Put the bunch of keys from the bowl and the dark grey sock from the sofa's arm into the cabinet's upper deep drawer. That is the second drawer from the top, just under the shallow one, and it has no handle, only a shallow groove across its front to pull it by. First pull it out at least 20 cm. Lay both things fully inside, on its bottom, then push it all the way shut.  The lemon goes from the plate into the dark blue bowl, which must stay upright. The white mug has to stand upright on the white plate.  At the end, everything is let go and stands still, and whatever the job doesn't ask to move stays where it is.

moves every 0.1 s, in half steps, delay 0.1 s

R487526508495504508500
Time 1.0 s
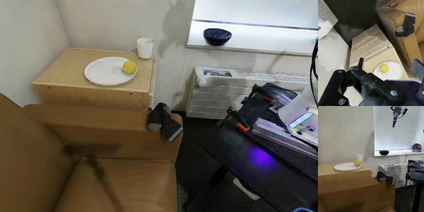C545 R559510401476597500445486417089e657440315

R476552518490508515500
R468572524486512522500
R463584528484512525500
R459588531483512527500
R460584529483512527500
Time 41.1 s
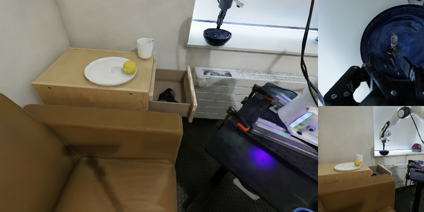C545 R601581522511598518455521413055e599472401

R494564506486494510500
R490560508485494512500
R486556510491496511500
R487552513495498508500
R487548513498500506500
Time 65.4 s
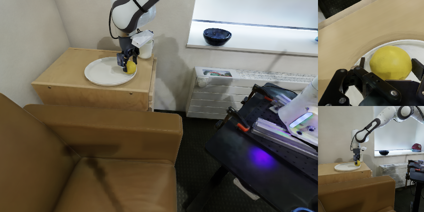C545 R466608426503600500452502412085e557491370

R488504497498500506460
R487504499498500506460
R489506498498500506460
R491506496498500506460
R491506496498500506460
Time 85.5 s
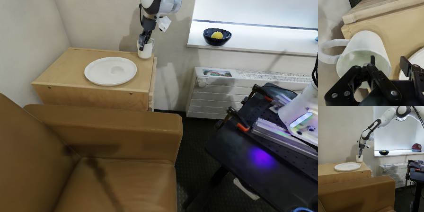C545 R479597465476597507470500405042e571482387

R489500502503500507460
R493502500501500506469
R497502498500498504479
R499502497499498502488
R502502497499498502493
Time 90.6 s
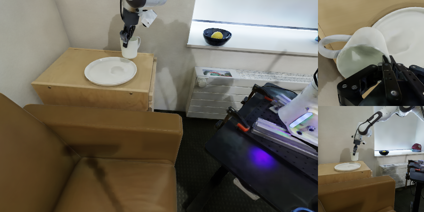C545 R457584438473596508472500404007e565477373

R446500444507504497493
R445502445508504495493
R445502445508506495493
R446502444508506495493
R453516448506504494493
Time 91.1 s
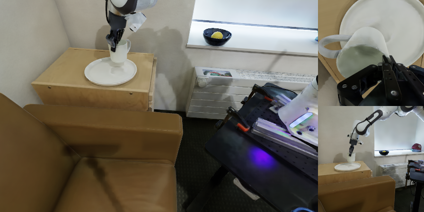C545 R444584424472596510472502404007e560480367

R461528458504504493493
R469534470504504493493
R479532484504506493493
R489534498506506494493
R499532509504506493493
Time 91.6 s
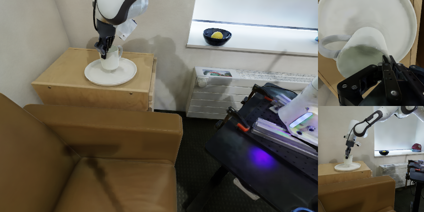C545 R437589415473596510472503404007e556485363

R503528514503506495493
R506526516503504495493
R507522514505504496493
R506518513505504496493
R506518513504504498493
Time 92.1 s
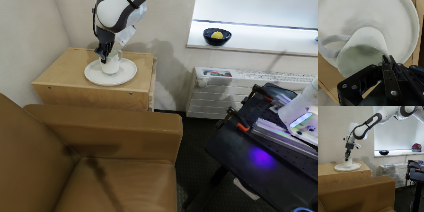C545 R437594415474596511472503404007e555489363

R503518514504504498493
R503514514504504498493
R503510514504504498493
R506510513504504498493
R506510513504506498493
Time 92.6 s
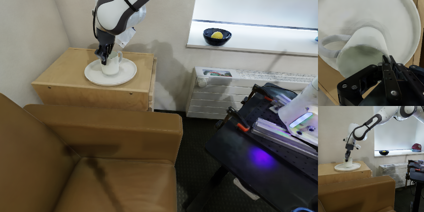C545 R437595415474596511472503404007e554490363

R506510513504506498493
R506510513504504498493
R507508512
R506508509
R506508506
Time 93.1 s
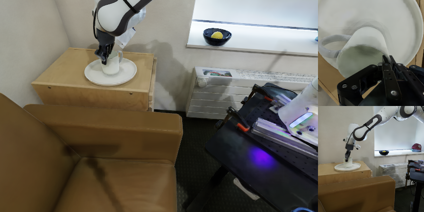C545 R437595416475596513471505405007e554490363

R503508502
R503506499
R502506497
R502506497
R502506497
R502506497498500499538
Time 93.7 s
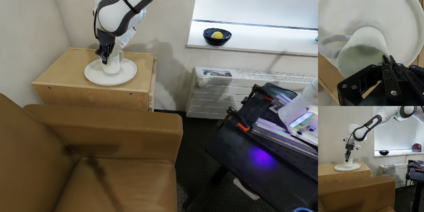C545 R437595417475596513470506405007e554491363

R502506497498500499538
R502506497498500499535
R499500494497500501526
R495492492499500502517
R494490494499500502508
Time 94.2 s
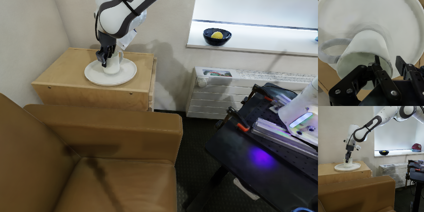C545 R438597417476596513470505405045e554491364

R496476495
R499462497
R512422493
R524384489
R560364474498500496524
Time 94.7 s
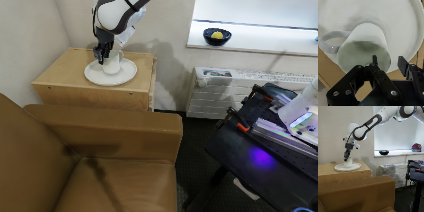C545 R435590418473595514470505405045e556487363

R594362461497500493524
R597404460498500492540
R612418451497500491532
R623424446497500491523
R605446456498500492513
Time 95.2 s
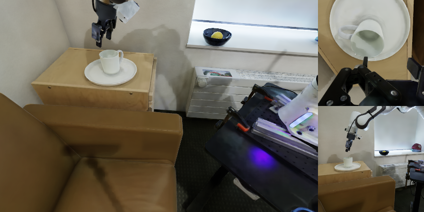C545 R443569414473595513470505405085e563470360

R583464468
R562484478
R546498487
R536504492
R529502495
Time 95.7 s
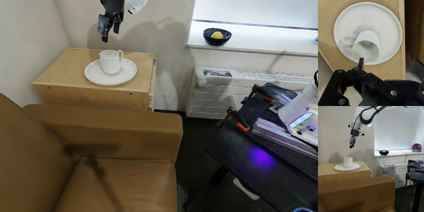C545 R450565410475596512470504405089e569461357

R527500496
R521500497
R514502497
R506502499
hold
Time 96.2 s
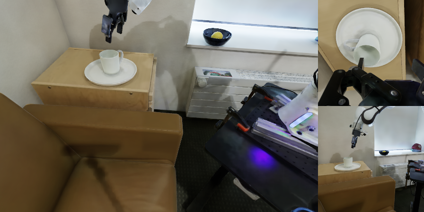C545 R454564410476596513470505405089e570459356

R497502501
R494502501
R494502501
R494502501
R494502501
R494502501
R494502501
R494502501
R494502501
R496502502
R496502502
R496502502
R496502502
R496502502
R496502502
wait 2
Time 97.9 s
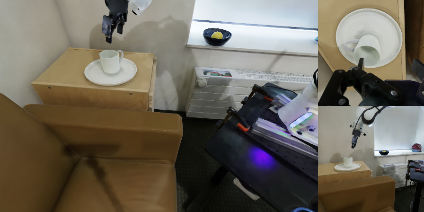C545 R454565410476596513470505405089e570459356

hold
hold
hold
hold
hold
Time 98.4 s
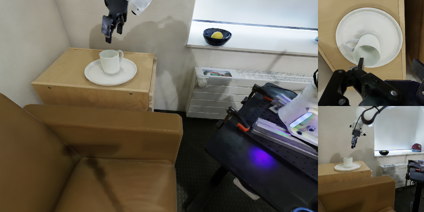C545 R453565410476596513470505405089e570459356

hold
hold
hold
hold
hold
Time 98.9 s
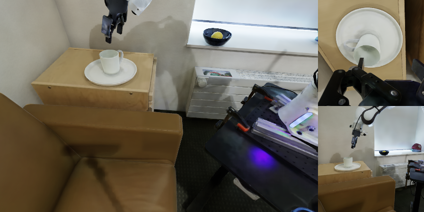C545 R454565410476596513470505405089e570459356

done
